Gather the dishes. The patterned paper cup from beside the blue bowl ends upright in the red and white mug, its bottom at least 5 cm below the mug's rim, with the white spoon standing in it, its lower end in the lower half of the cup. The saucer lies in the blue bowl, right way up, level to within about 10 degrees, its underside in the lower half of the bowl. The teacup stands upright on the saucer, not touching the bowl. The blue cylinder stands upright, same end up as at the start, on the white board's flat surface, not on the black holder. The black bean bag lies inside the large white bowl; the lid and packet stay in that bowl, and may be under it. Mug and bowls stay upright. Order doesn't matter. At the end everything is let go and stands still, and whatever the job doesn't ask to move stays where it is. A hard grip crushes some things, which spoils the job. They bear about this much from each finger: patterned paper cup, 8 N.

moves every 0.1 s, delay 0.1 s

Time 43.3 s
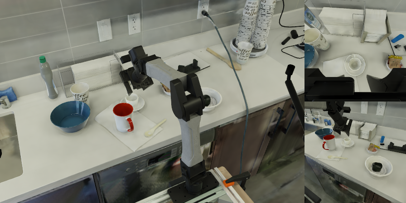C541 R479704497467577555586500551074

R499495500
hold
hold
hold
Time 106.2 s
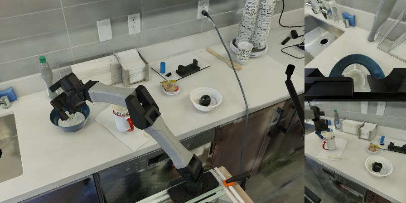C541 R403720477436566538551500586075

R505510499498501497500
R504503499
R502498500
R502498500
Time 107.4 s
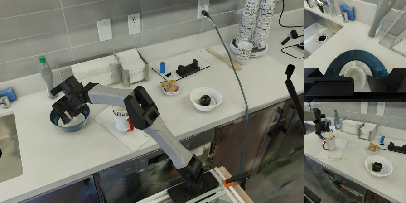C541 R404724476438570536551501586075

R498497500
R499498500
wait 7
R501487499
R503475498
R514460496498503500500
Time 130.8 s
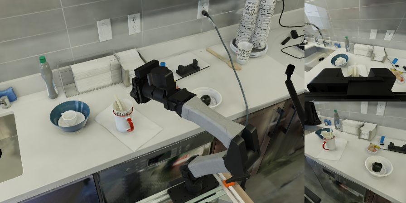C541 R480674457433524570572500569024

R500494499
R500496500
hold
hold
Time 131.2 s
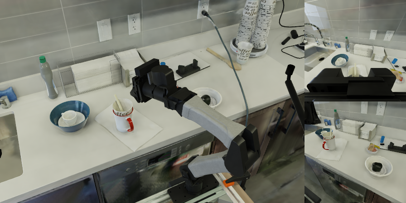C541 R480672457433524570572500569024

hold
hold
hold
hold
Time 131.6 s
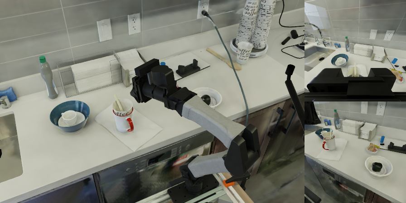C541 R480672457433524570572500569024

hold
hold
hold
hold
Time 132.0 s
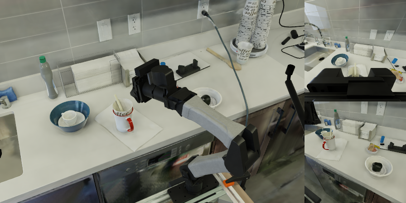C541 R480672457433524570572500569024

hold
hold
hold
hold
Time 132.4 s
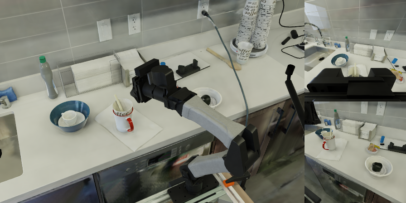C541 R480672457433524570572500569024

done
